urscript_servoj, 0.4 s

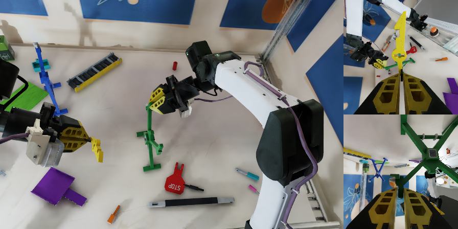R joints 18 116 97 -57 -59 106, 364 -40 168, -15 85 -50, -99 -17 0, 10. L joints -12 74 70 -66 57 113, 218 113 256, 0 -86 -51, -71 36 -61, 3. Camera -1 -2 699, 53 -14 -84, -8 -99 12
servoj([0.3092, 2.0185, 1.6928, -1.0015, -1.0280, 1.8514]) # right
rq_move(228) # right
servoj([-0.2090, 1.2858, 1.2258, -1.1600, 1.0017, 1.9674]) # left
rq_move(245) # left

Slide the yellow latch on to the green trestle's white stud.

servoj([0.3092, 2.0185, 1.6892, -0.9922, -1.0313, 1.8524]) # right
rq_move(184) # right
rq_move(255) # left
